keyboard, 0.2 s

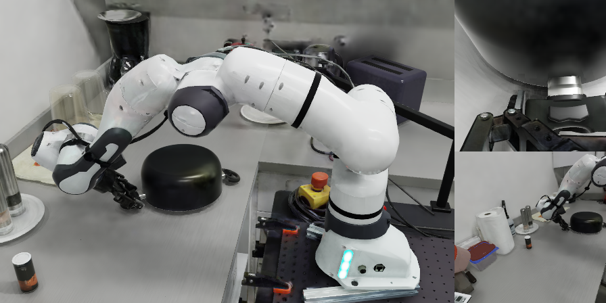R -259 817 1153, 64 70 32, 40 5 -92, 83. Camera 834, 0 50 87, 100 0 0

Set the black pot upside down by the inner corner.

> f1 x40
